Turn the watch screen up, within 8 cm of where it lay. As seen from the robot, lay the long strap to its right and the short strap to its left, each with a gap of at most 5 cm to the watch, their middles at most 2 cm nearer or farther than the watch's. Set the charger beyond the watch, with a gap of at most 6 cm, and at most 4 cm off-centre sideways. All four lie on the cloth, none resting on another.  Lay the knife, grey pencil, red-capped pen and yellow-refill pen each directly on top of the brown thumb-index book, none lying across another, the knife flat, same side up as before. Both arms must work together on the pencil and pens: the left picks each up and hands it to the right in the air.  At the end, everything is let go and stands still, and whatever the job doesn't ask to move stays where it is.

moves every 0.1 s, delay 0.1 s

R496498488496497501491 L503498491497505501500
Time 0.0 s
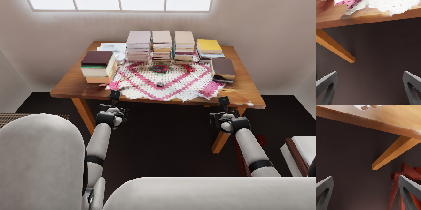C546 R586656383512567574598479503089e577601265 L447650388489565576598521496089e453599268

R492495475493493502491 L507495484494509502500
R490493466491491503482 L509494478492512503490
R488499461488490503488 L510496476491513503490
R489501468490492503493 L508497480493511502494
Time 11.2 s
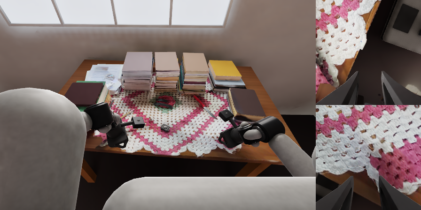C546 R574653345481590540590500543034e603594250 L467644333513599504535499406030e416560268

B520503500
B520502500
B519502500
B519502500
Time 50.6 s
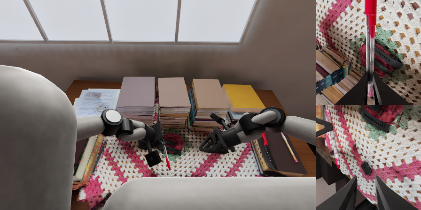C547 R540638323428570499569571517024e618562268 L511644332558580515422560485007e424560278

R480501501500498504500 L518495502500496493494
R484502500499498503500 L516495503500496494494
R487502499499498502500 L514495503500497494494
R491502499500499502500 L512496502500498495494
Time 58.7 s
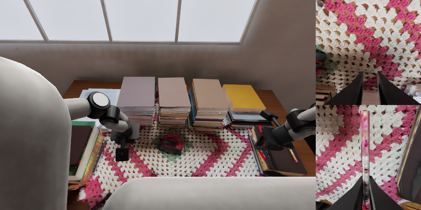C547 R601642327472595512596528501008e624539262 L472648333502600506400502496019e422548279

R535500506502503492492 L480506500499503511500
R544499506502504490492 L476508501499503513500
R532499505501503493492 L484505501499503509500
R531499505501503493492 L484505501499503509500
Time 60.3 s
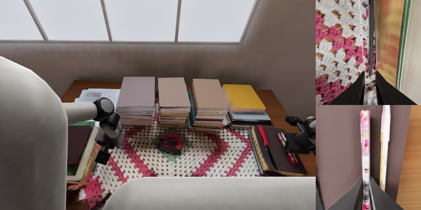C547 R637654331502599515599500489008e622548266 L444657335454589506412454510014e427552284

R500501507502500500516
R500500505502500500516
R500500505502500500514
R501499504
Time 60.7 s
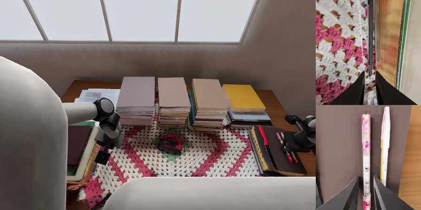C547 R637654332502599516599500489021e622549267 L444657335454589506412454511014e427552284

R501499503
R501499503
hold
R500491499
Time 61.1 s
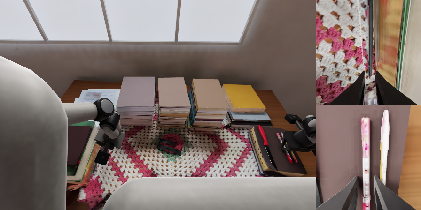C547 R637654333502599517599500489022e622548266 L444657335454589506412454511014e427552284

R500484497
R501485496
R501487496
R498490494
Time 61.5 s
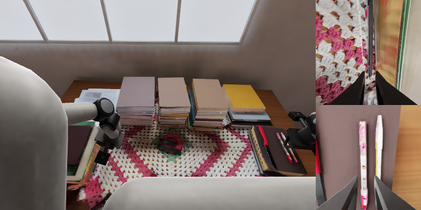C547 R637649333502598518599500489022e623545265 L444657335454589506412454511014e427552284

R498490495
R500490496
R500492496
R498493494
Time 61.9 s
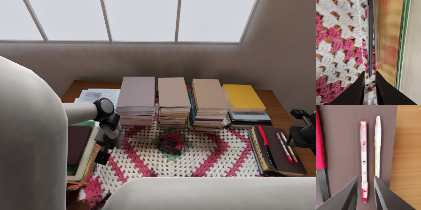C547 R638645333503598519599500489022e623542264 L444657335454589506412454511014e427552284

R498493494
R499494495
R499496496
R498499495
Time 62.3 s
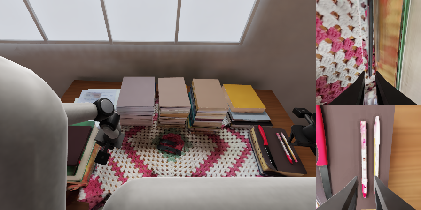C547 R638643332503598519599499489022e623540264 L444657335454589506412454511014e427552284

R497501495
R499501496
R498500496
R499500496
R499500497
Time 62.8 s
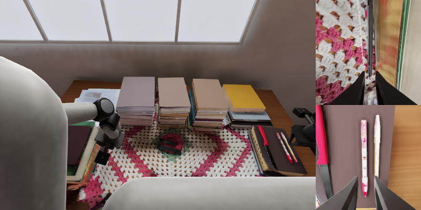C547 R637643332502598518599500489022e623540264 L444657335454589506412454511014e427552284

hold
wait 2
L494511492500500502500
L489519485500499504500
L492519484499499503500
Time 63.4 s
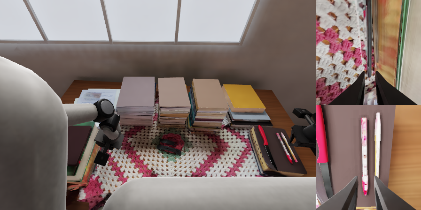C547 R637643331502598518599500489022e623540264 L443660333452588507413452512014e427553284

L491516492
L489514502
L491514503
L498511502
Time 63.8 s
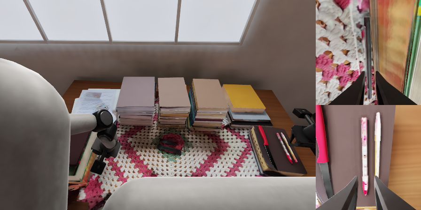C547 R637643331502598518599500489022e623540264 L438666329450586505415449513014e427556283

L499508504
L497506506
L497507505
L498506504
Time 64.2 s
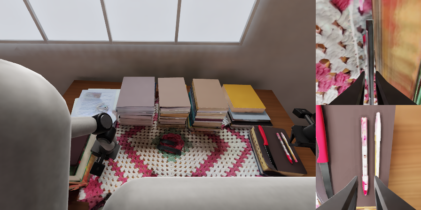C547 R637643331502598517599500489022e623540264 L437669330450586505414450513014e428558283

L499506504
L498507504
L498507504
L497506504502498500486
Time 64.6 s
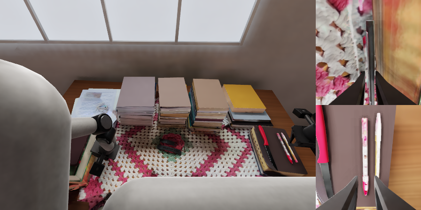C547 R637643331502598517599500489022e623540264 L437670330451587505414451514010e429559284

L497505504502498500487
L497503504503498500494
L496503503502498501493
L496503503502498501493
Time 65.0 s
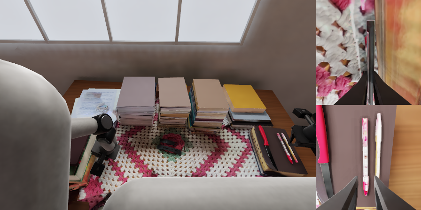C547 R637643331502598517599500489022e623540264 L437670330451587505414451514008e429559284

L496503503
L496503503
L496503503
L496503503
L496503502
L496503503
L496503503
L496503503
L496503502
L496503503
L496503503
L496503502
L496503502
R485500500500498504500 L504490501
R470499501499497507500 L511477501
R473499501499498506500 L511478500
R474498503500498506500 L517479503502498496493
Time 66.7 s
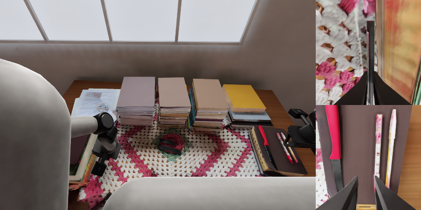C547 R630643331496599516599505491022e623539264 L441665330451587506414450513008e427557283

R468499503500497507500 L523480498501497492493
R459499502500496509500 L531479496501497490493
R473499502500497506500 L519485501502498494493
R474499503500497506500 L517490500501497493493
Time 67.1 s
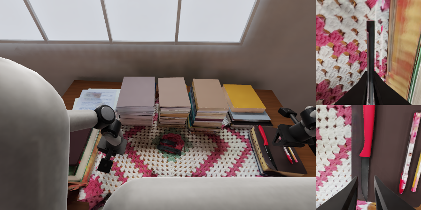C547 R617642331486598515599515495022e623539264 L450658329460592505409460509008e425552282

R468499503500497507500 L522492497501496490493
R458499503500496510500 L530491497501496487493
R470500502500497507500 L521493500501497491493
R472499502500497507500 L518494501502496491493
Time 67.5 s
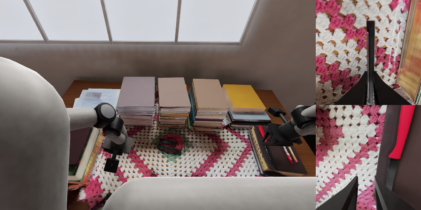C547 R607642332477596514597523499022e623540265 L458656327471596504405471507008e424551281

R466498502499496508500 L523493502502495488493
R456498503499495510500 L529491500502495486493
R469499503500497507500 L519494501501497491493
R471499502500498507500 L518495500501497491493
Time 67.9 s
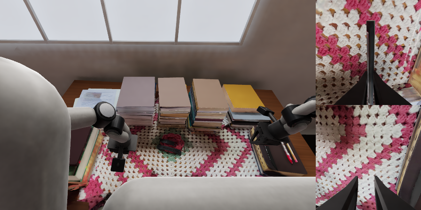C547 R594642332468594512595532503022e622543266 L467654326484599505401484502008e423550279

R466499501500497508500 L523494501501496489493
R457498502500496510500 L529492500502495486493
R469499502500497507500 L519494501501496491493
R471499502499497507500 L517495501501497491493
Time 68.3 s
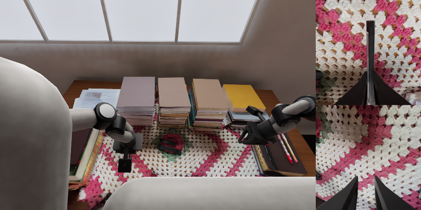C547 R583641333459591510591541506022e621545268 L475653325498600505400498498008e422550278

R466498501499496508500 L521494501501496489493
R458497503500496510500e494509510 L528492500502495486493
R470498502500497508500e495504508 L519494501501496491493
R471497504500498507500 L518494501501497491493
